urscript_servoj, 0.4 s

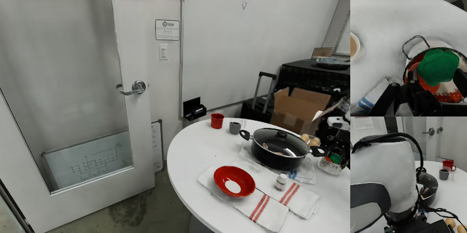R joints -41 52 2 -126 -24 178 -80, 396 -266 61, 0 0 -100, -90 43 0, 51. Camera 345 714 602, 71 -53 -46, -59 -81 1
servoj([-0.7083, 0.9130, 0.0336, -2.2002, -0.4239, 3.1114, -1.3912])
rq_move(101)

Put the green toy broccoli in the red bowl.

servoj([-0.7200, 0.8168, 0.0526, -2.2710, -0.4228, 3.0816, -1.3891])
rq_move(221)
